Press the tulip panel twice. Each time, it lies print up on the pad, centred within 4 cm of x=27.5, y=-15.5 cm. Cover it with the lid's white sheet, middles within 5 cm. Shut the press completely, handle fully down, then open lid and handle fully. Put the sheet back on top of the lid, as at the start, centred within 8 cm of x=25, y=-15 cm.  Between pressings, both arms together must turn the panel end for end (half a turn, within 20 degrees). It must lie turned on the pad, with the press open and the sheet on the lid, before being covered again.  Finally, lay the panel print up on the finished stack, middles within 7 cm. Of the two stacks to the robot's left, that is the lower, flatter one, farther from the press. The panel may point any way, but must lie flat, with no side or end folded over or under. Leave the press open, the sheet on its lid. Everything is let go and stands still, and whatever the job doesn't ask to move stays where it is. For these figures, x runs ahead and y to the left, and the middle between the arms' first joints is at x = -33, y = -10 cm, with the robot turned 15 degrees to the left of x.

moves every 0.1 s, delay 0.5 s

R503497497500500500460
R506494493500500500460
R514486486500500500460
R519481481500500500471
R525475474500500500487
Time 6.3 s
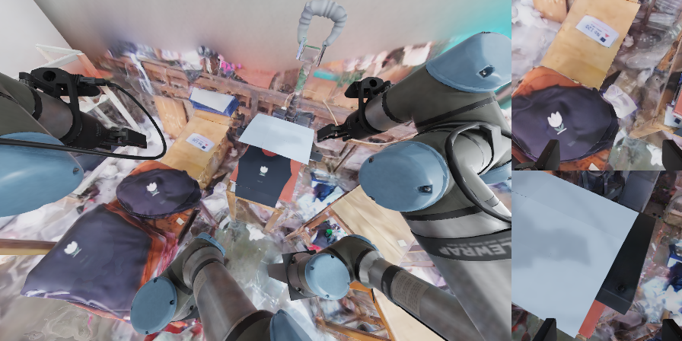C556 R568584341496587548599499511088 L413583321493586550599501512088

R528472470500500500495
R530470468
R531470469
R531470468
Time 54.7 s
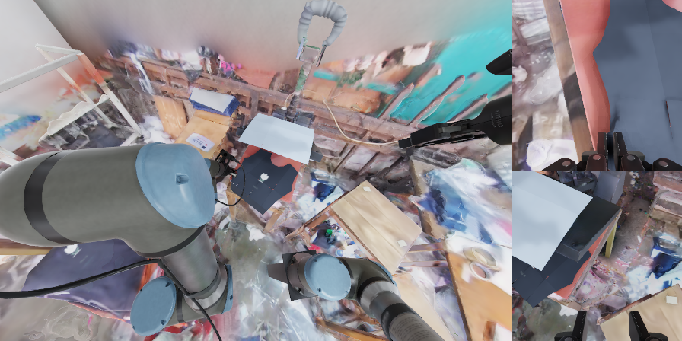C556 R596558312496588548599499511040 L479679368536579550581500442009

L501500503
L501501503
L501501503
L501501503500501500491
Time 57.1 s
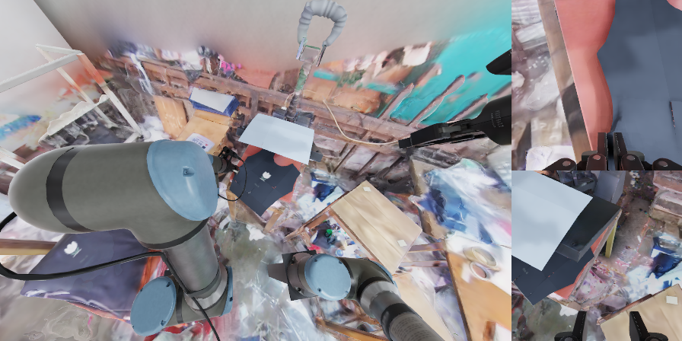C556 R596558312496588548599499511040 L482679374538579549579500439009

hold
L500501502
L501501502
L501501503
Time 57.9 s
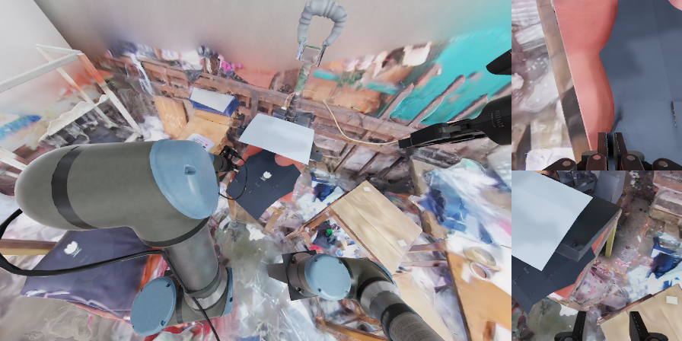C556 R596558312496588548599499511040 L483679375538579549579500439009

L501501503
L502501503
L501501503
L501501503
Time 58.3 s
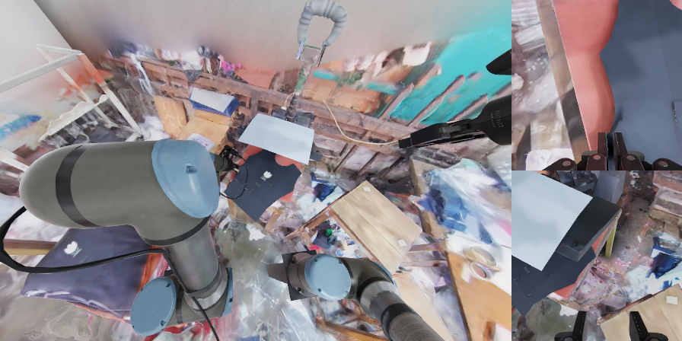C556 R596558312496588548599499511040 L483679376538579549579500439009

L501501502
L501501503
L501501503
L501501503
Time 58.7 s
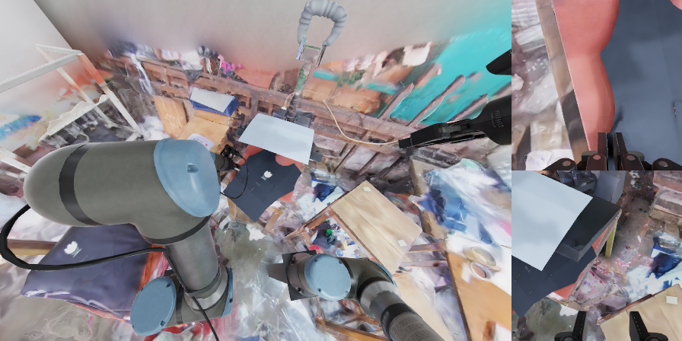C556 R596558312496588548599499511040 L484679377538579549579500439009

L502501502
L501501503
L501501503
L501501503
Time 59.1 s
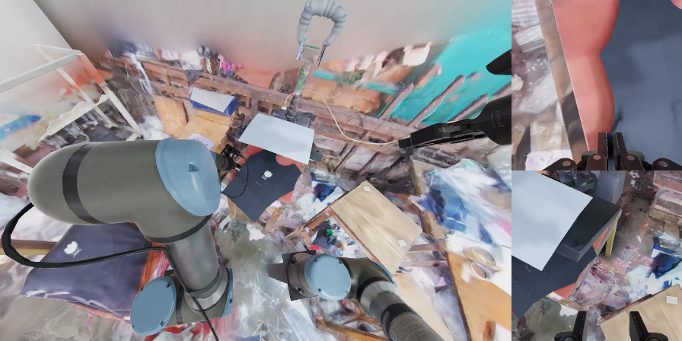C556 R596558312496588548599499511040 L484679378538579549579500439009

L501501503
L501501503
L501501503
L502501503
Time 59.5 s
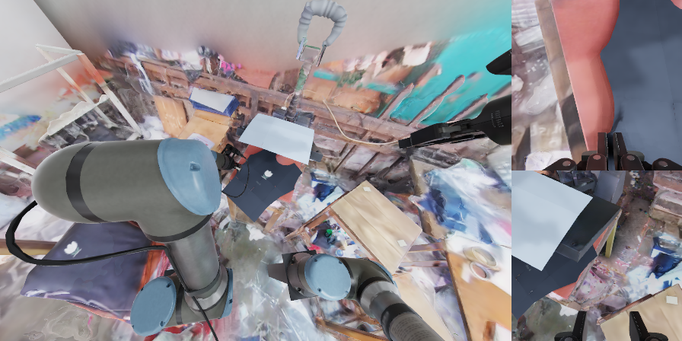C556 R596558312496588548599499511040 L485679378538579549579500439009

L501501503
L501501502
L500501502
L501501503
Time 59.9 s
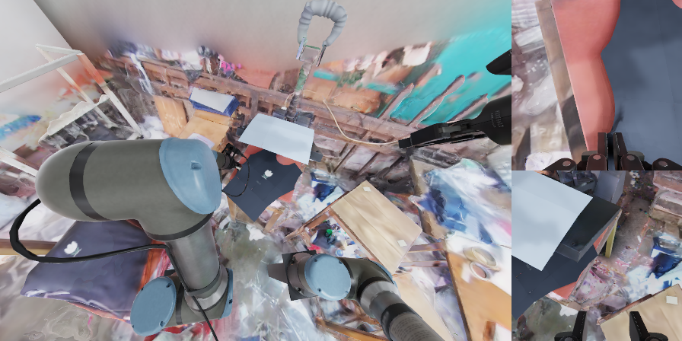C556 R596558312496588548599499511040 L485679379538579549579500439009

L501501503
L501501503
L501501502
L501501503
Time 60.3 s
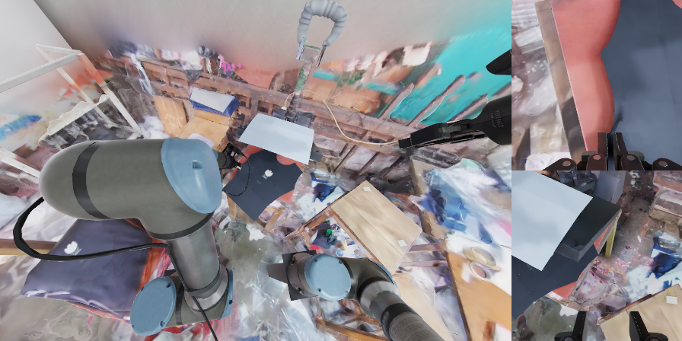C556 R596558312496588548599499511040 L486679380538579549579500439009

L501501503
L501501503
L501502502
L502501503
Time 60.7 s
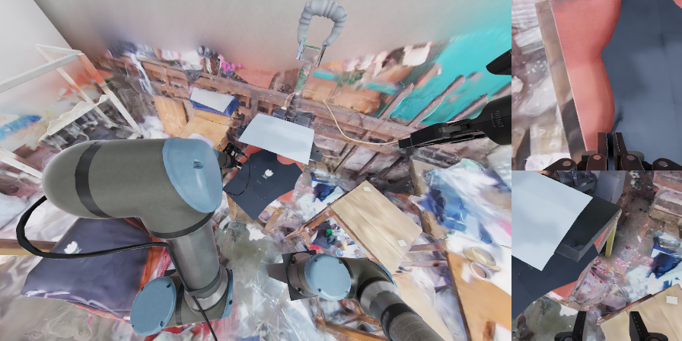C556 R596558312496588548599499511040 L486680381538579549579500439009

L501501503
L501501503
L501502503
L501501503
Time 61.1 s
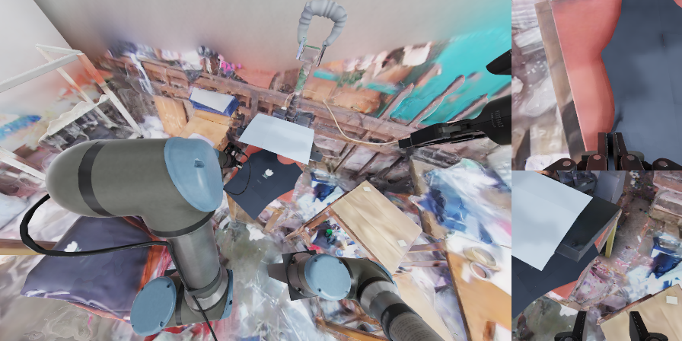C556 R596558312496588548599499511040 L486680382538579549579500439009

L501500503
L501501503
L502501503
L501501503
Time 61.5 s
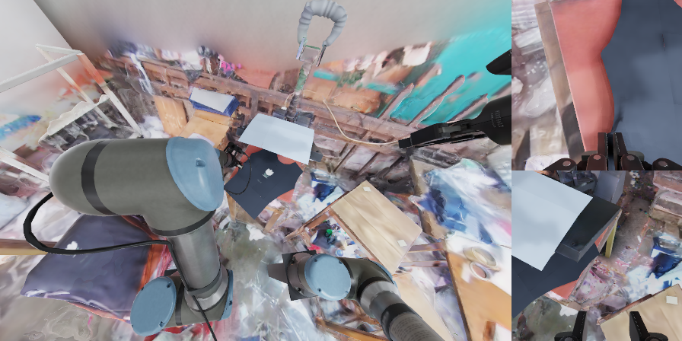C556 R596558312496588548599499511040 L487680382538579549579500439009

L501501502
L501501503
L501502503
L501501503
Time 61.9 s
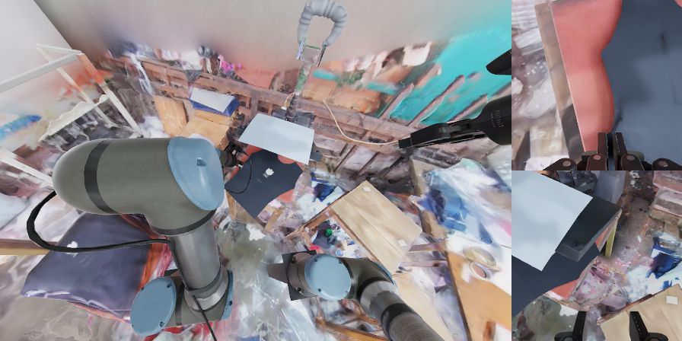C556 R596558312496588548599499511040 L488680384538579549579500439009

L501501503
L501501503
L501501502
hold
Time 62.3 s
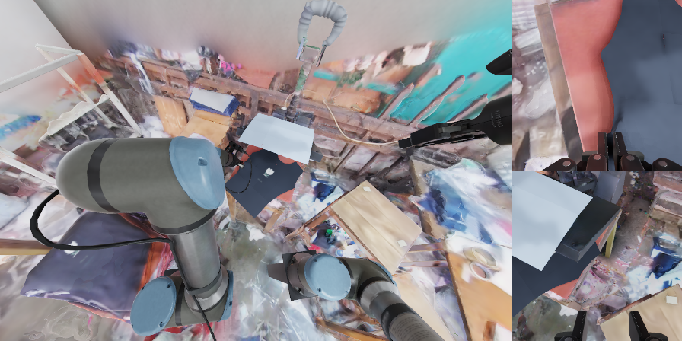C556 R596558312496588548599499511040 L488680384538579549579500439009

hold
hold
hold
L501502501499497501492
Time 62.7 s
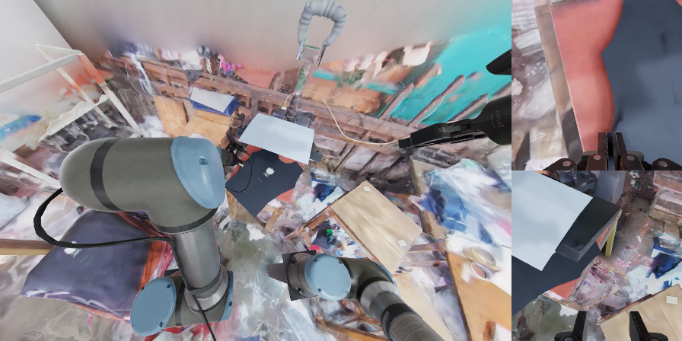C556 R596558312496588548599499511040 L488680385538579549579500439009

L504506502499490501492
L507509503499483501492
L509509503500478500492
L509507501501478499492
L506503501501484499492
L503502500501492499492
hold
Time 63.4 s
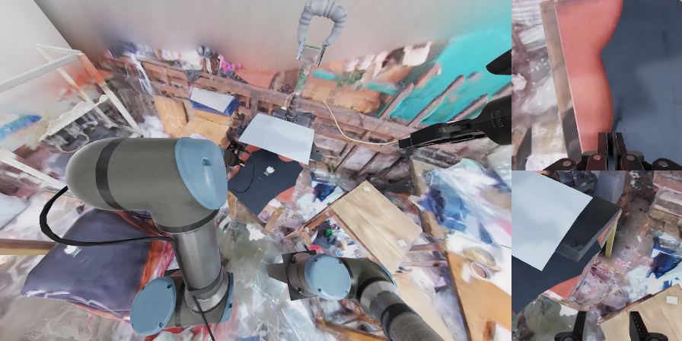C556 R596558312496588548599499511040 L490682386532579552585500448009

hold
hold
hold
L500500499500500500528
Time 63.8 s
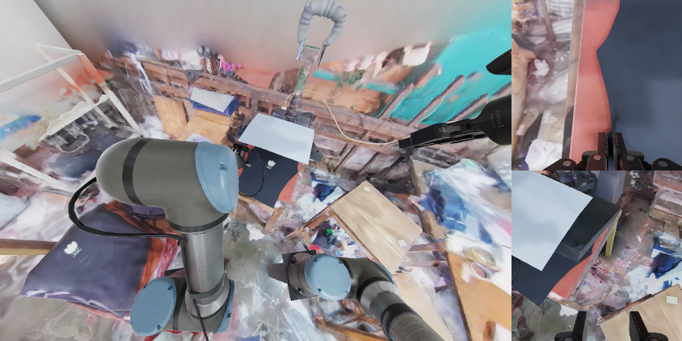C556 R596558312496588548599499511040 L492683387521579558594500466009

L500500500500500500528
L500500500500500500528
L500499500500500500518
L500499500500500500506
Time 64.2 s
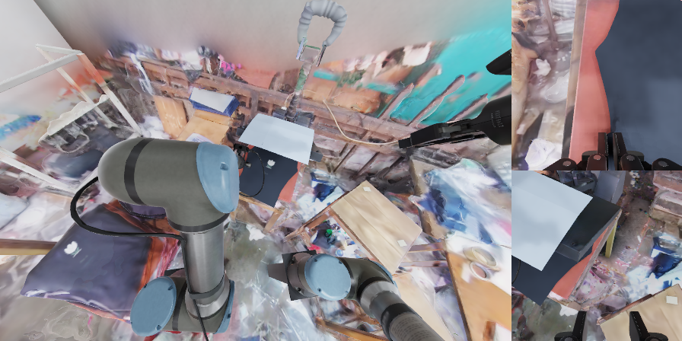C556 R596558312496588548599499511040 L492683387520578559594500467009

hold
hold
hold
L499495497500500501522
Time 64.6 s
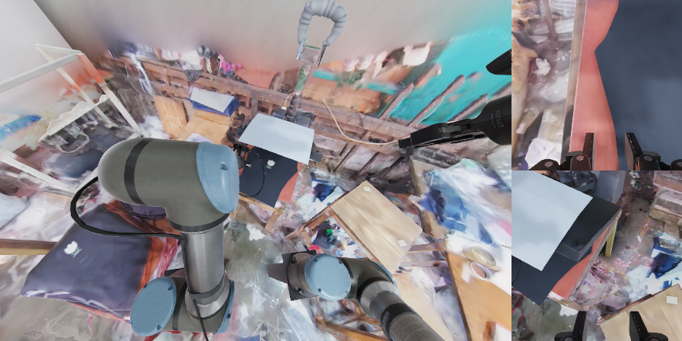C556 R596558312496588548599499511040 L492684386520578559594500467034

L498490493500500501522
L497482484502502503521
L497477477504504504510
L499473470507507508500
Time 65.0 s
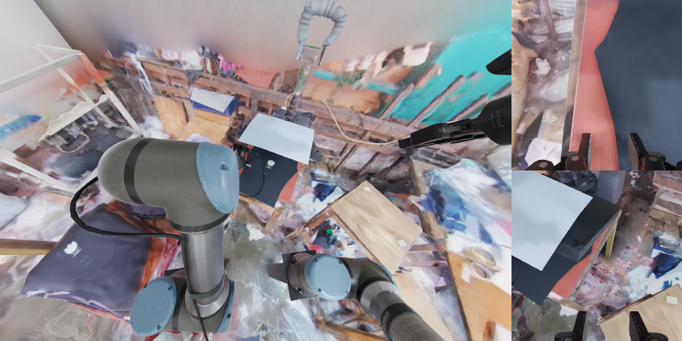C556 R596558312496588548599499511040 L492684386520578558594500467037

L501471466509509510500
L503472463512510513500
L503473462513511513500
L504475462513511514500
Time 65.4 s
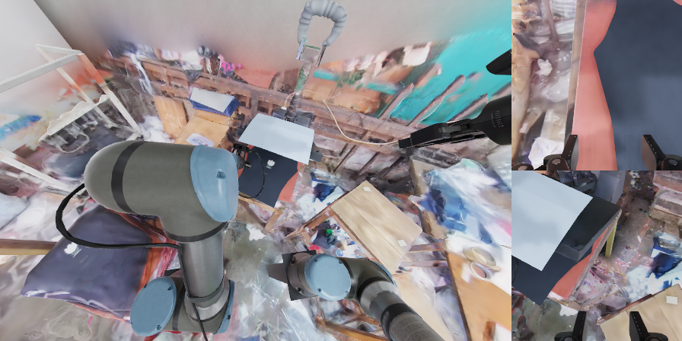C556 R596558312496588548599499511040 L492679383519578559594502466058

L504475463512512514500
L504475463512511514500
L504474463513512514500
L504474462513511513500
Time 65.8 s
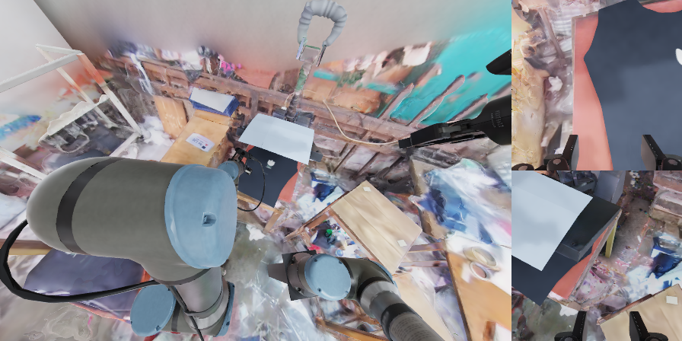C556 R596558312496588548599499511040 L492669370516573567588519457058

L504474463513512514500
L504475462513511514500
L504475462513512514500
L504475462512511513500
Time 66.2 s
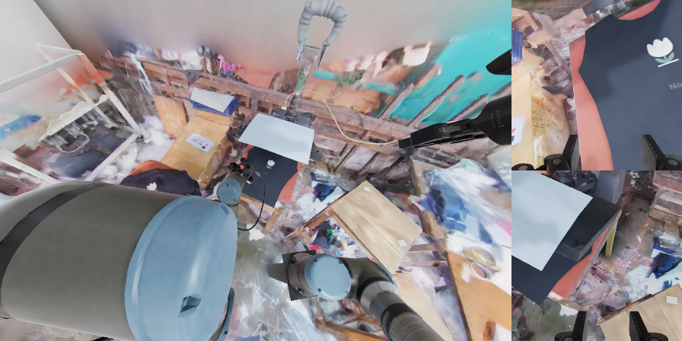C556 R596558312496588548599499511040 L494658355515563576574544449058

L504474463512511514500
L505474463513511514500
L505474463513512514500
L509472473513512514500
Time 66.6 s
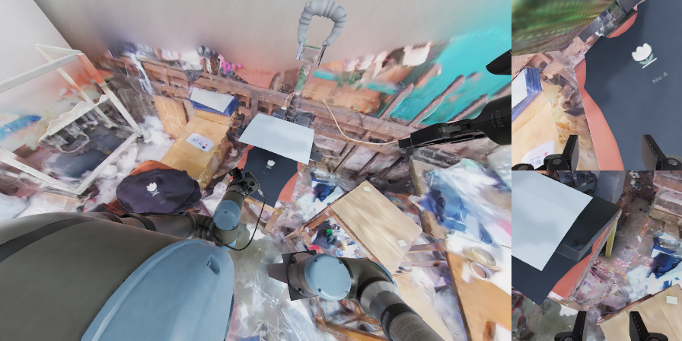C556 R596558312496588548599499511040 L495650343516553583559562448058

L514469482512512514500
L522465500512511513500
L526461511512510513500
L531458524512510513500
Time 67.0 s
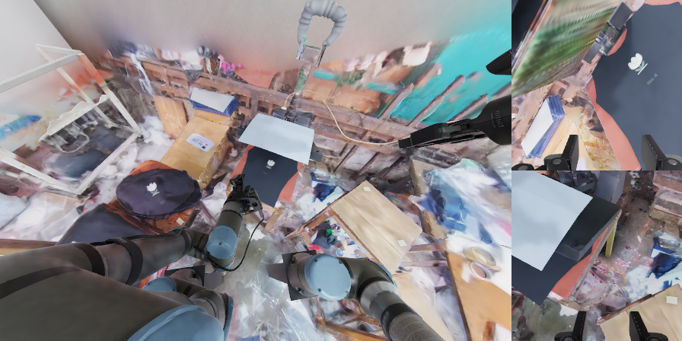C556 R596558312496588548599499511040 L497639327521541589536581454058

L533456527512511513500
L531460527511510511500
L528464523510509510500
L519476517507506507500
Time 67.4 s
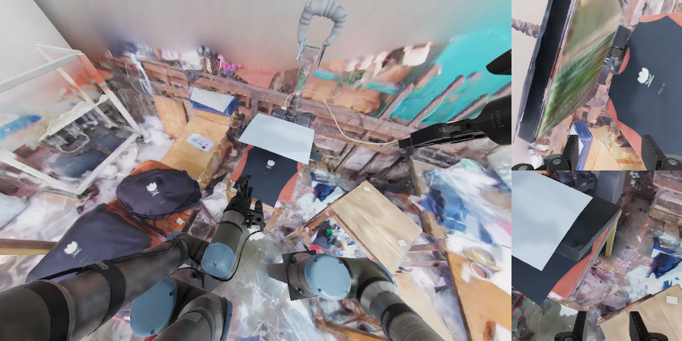C556 R596558312496588548599499511040 L502629324527533591518591462058

L514483512504504505500
L507494506502502502500
L503497503
hold
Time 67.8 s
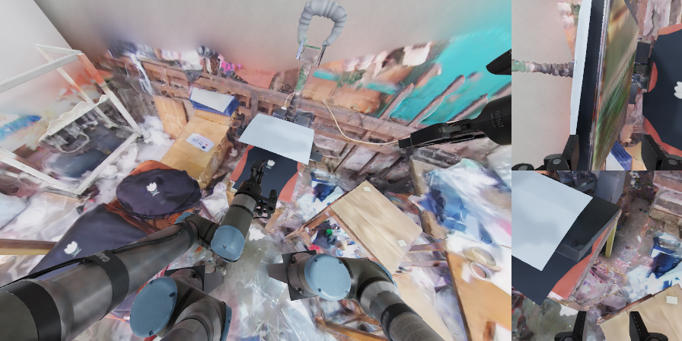C556 R596558312496588548599499511040 L514613333534524591499597475058

hold
hold
hold
L505502511
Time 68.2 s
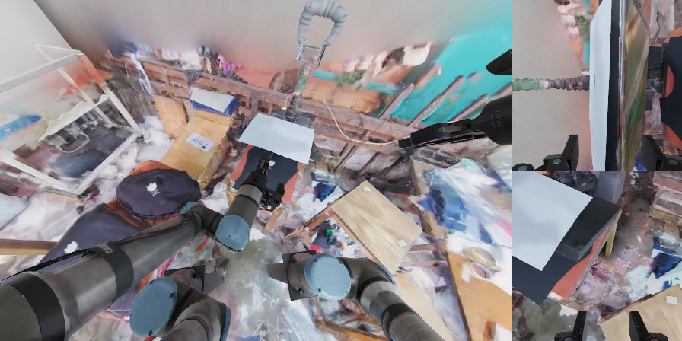C556 R596558312496588548599499511040 L518608337537521591492598480058

L515506535
L524511557
L522514553
L511509528
L503503508
hold
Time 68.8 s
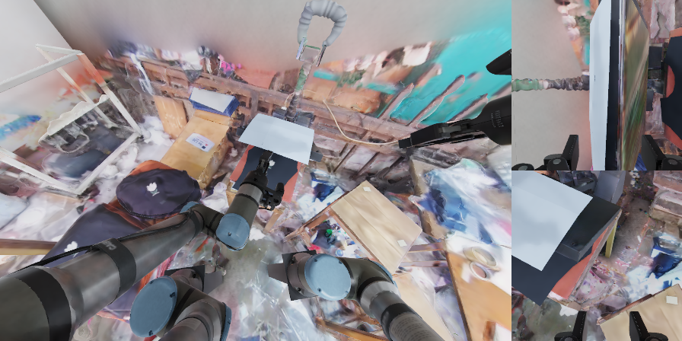C556 R596558312496588548599499511040 L520608342537521590492598481058

hold
hold
L500499500500500500460
L500499500500500500460
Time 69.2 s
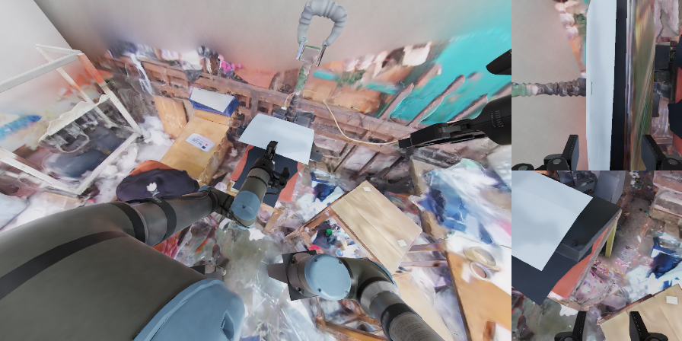C556 R596558312496588548599499511040 L526612355537521590492598480058

L500499500500500500460
L500499500500500500460
L500499500500500500472
L500499500500500500483
L500500500500500500491
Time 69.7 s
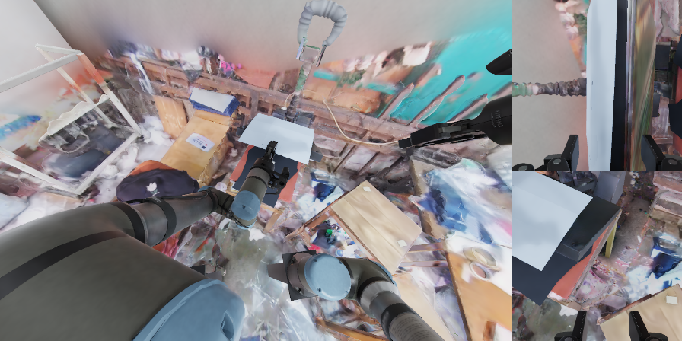C556 R596558312496588548599499511040 L526612355537521590492598480051

L500500500500500500491
L500500500500500500491
hold
L499495497
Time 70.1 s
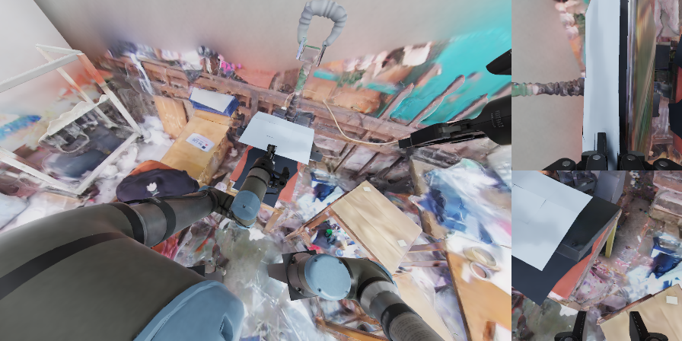C556 R596558312496588548599499511040 L526612355537521590492598480009

L497489494
L494479484499500501491
L491473476497500501491
L488466464494500503491
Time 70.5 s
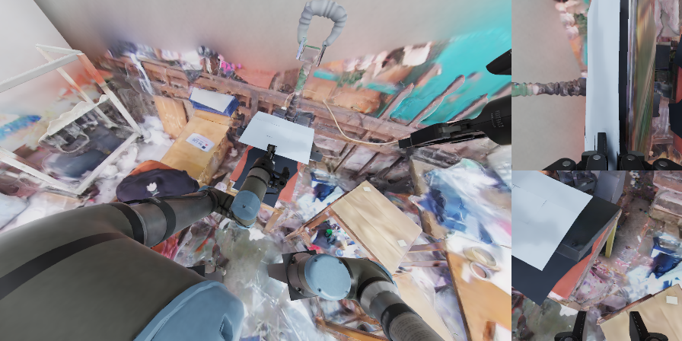C556 R596558312496588548599499511040 L526612355537521590492598480009

L486464458491499503491
L485465451488500505491
L484467450487500505491
L484467449486500506491
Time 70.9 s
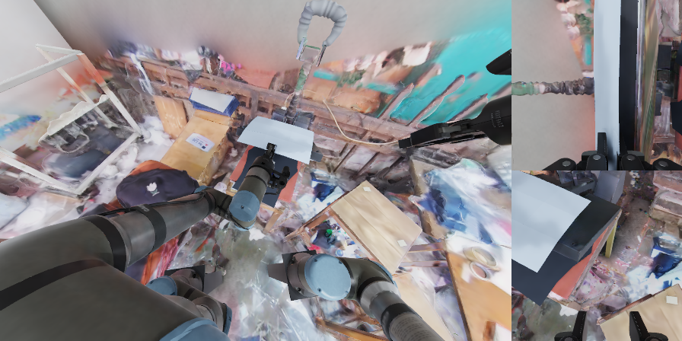C556 R596558312496588548599499511040 L524605350537523590491597479009

L484466449486500506491
L486470454487500505491
L487473459489500504491
L492482472492500503491
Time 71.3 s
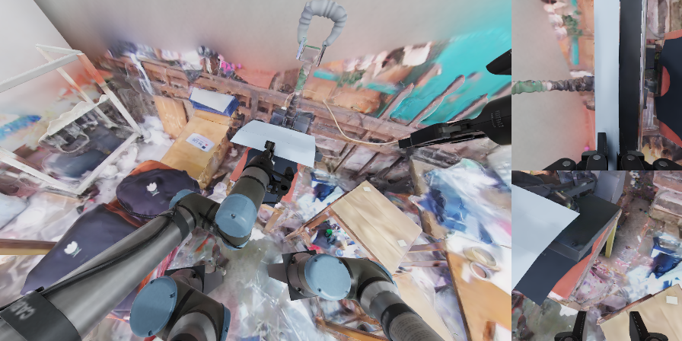C556 R596558312496588548599499511040 L519594336535535587487594468009

L494486480495500502491
L497495491
L498497496
hold
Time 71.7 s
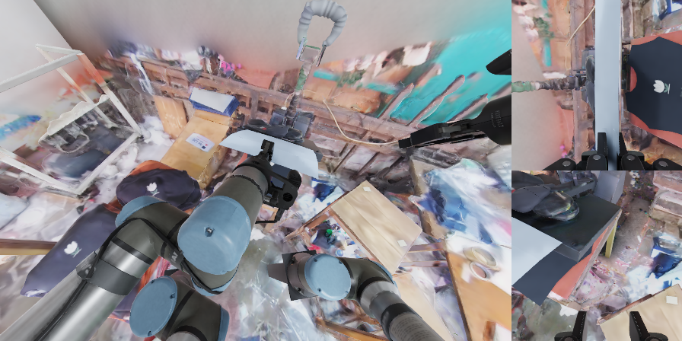C556 R596558312496588548599499511040 L514583318532552579481586452009

hold
L501512502
L504540507498500501491
L504576509496500502491
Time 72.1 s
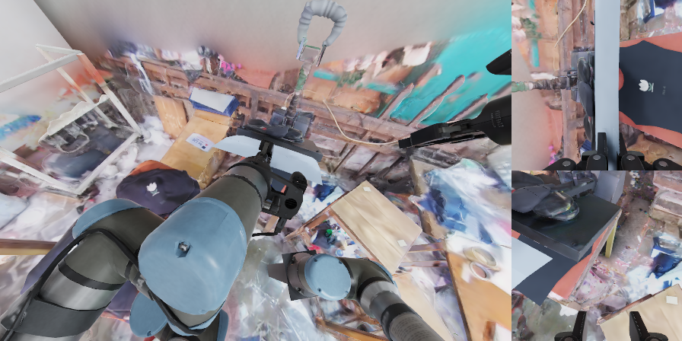C556 R596558312496588548599499511040 L512578312531557576479582447009

L502602505494500503491
L497607495494500502491
L494593488495500502491
L494563487497500501491
L497529493
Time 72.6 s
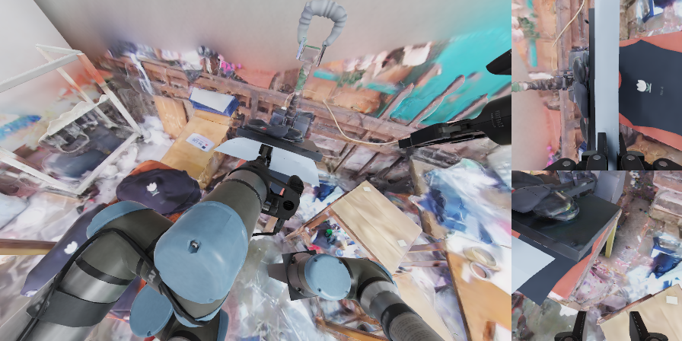C556 R596558312496588548599499511040 L513590314531559575478581446009

L499507498
hold
hold
hold
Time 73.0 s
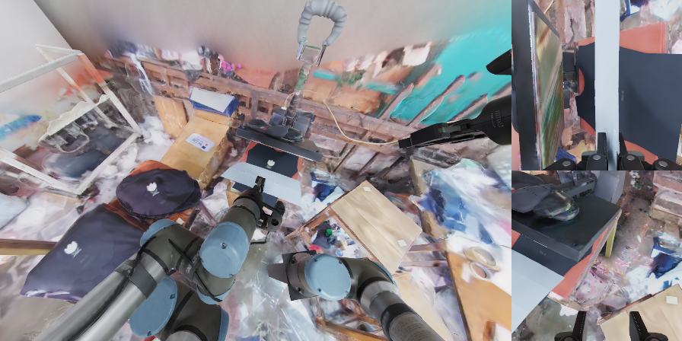C556 R596558312496588548599499511040 L511622311529564571476577441009

hold
L501501502
L503501507
L507500516502500499491
L510500525503500498491
L513503533504500498491
L515506540504500498491
L516510545505500498491
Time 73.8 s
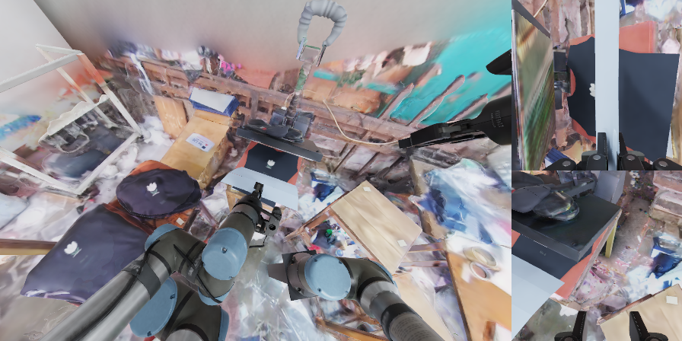C556 R596558312496588548599499511040 L511626311529564571476577440009

L516515548506500497491
L516521550506500497491
L515528550506500497491
L513534548506500497491
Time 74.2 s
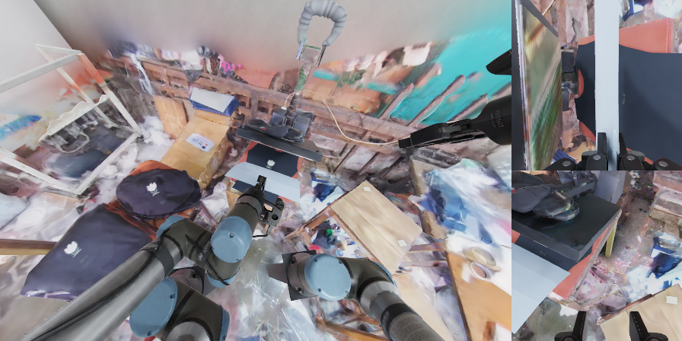C556 R596558312496588548599499511040 L516627322531560574478580444009

L510539544507500497491
L508543539507500497491
L506547534507500498491
L503549527507500498491
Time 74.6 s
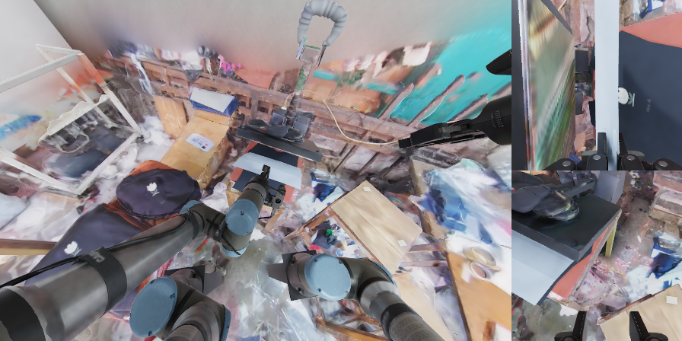C556 R596558312496588548599499511040 L521633337532554577480584449009

L500550521506500498491
L498548515506500498491
L497544510505500498491
L496538505504500499491
